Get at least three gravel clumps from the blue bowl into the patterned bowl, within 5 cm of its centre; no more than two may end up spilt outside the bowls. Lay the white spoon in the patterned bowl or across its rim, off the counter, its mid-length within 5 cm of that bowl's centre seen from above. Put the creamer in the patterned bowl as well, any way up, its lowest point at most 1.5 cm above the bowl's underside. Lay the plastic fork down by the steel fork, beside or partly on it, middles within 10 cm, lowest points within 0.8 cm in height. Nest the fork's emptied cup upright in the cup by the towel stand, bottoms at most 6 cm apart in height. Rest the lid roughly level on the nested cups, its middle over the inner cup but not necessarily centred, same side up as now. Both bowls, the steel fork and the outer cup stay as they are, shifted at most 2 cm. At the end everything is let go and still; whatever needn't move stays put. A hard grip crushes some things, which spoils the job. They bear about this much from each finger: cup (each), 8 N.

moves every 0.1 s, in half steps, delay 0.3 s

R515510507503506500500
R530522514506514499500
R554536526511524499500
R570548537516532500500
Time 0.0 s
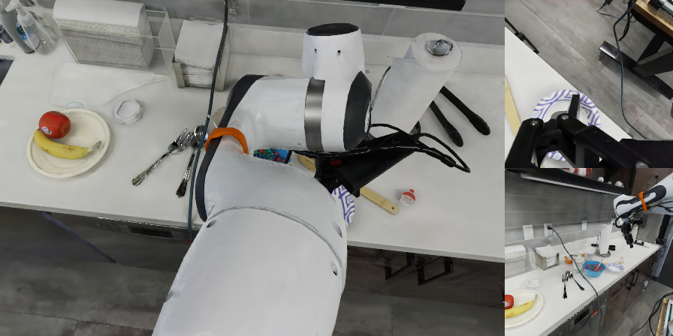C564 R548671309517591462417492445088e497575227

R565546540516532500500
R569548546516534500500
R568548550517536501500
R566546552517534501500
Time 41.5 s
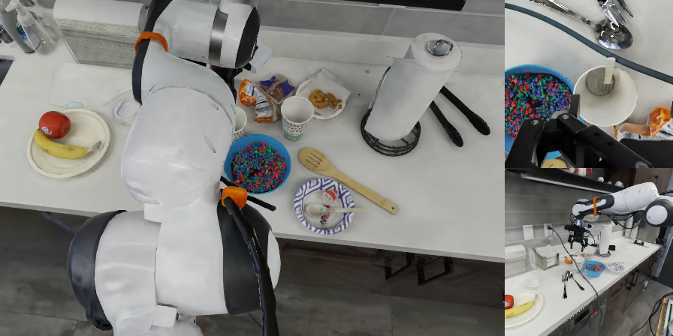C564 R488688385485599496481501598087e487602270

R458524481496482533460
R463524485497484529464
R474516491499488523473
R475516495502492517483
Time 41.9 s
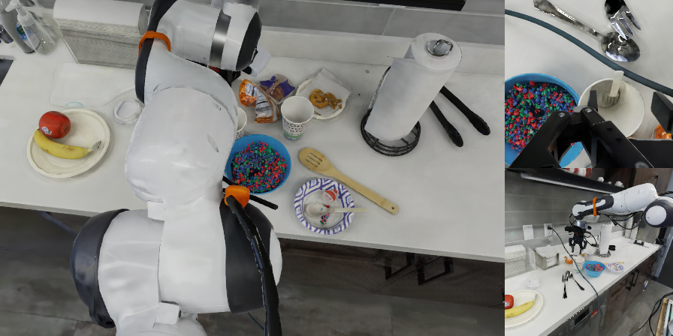C564 R485690383479597492475503597053e487603271

R477516497501496514492
R478516498501496511500
R481512498502498510500
R483512499502498510500
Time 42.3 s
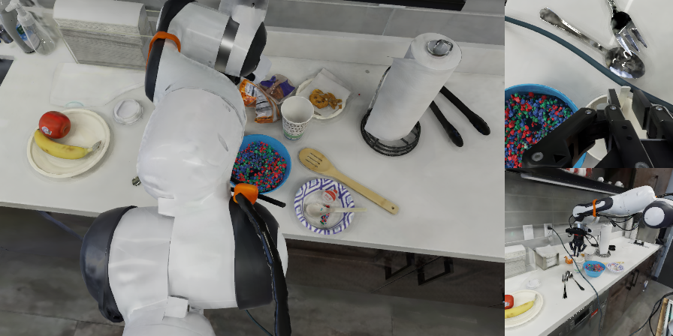C564 R482694381472595489470502595022e489604272

R484512500504498508500
R484516500505498509500
R484516500505500509500
R487514500505500509500
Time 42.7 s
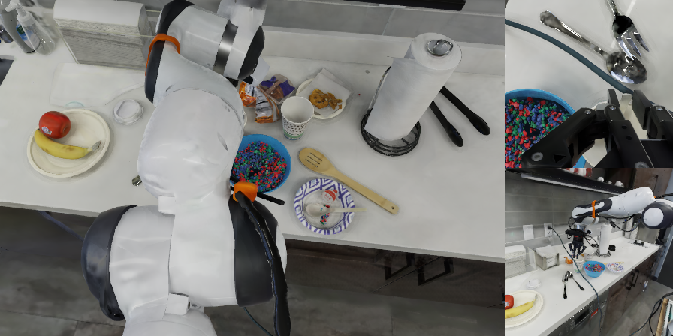C564 R481696381471595488469503595022e488605272

R489510501506500508500
R490506502506500508500
R491504505506500508500
R491502505506500508500
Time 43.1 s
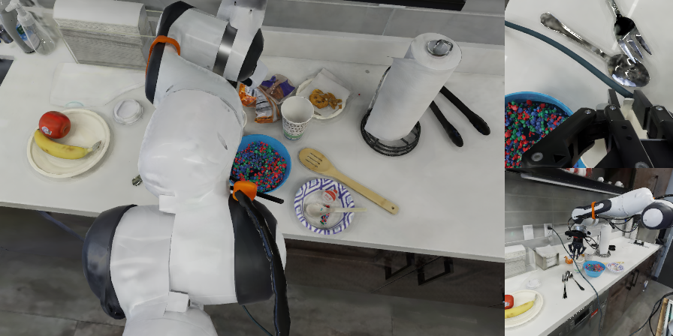C564 R480698380470595487469504595022e488605273

R491502505506500508500
R493502502506500505500
hold
R498498496
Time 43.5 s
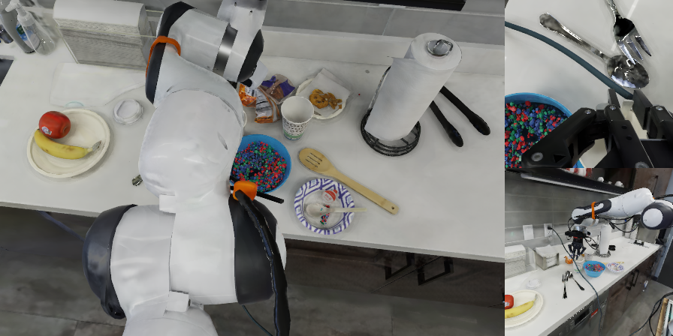C564 R479698380470594487469503595022e488605273

R498494493
R499492494
R499492494
R500496497
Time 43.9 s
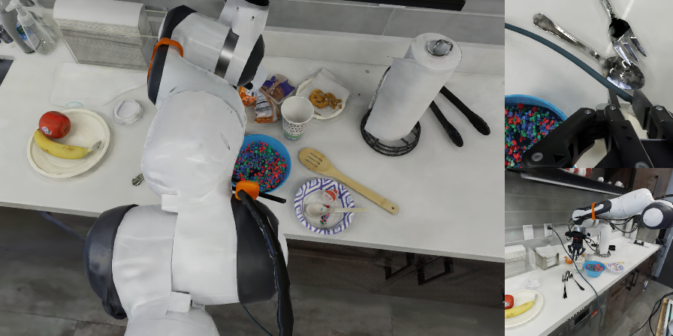C564 R479699381468594489469500595022e489605273

hold
hold
hold
hold
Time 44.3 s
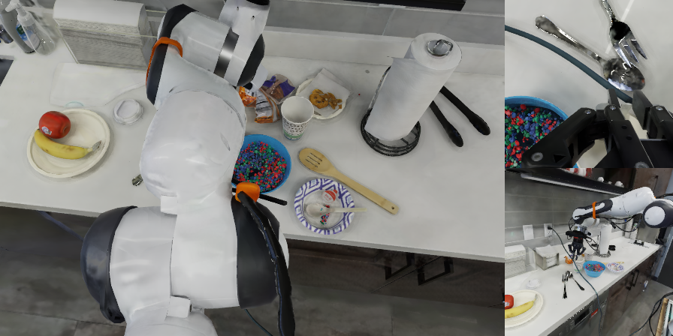C564 R478698380467594490469500595022e489604272

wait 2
R500502503500500500478
R500502503500500500478
R500502503500500500480
R500502503500500500489
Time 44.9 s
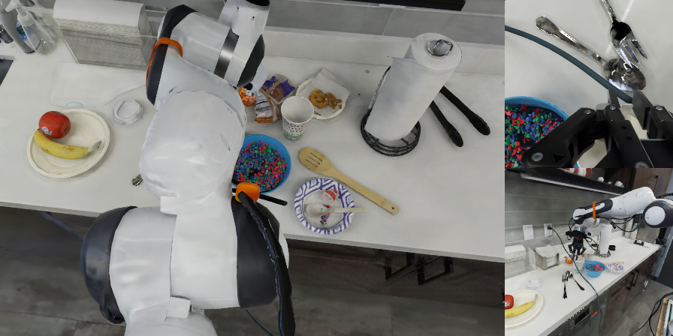C564 R478698380467594489469500595021e489604272

R500502503500500500491
R500502503500500500491
R500502503500500500491
hold
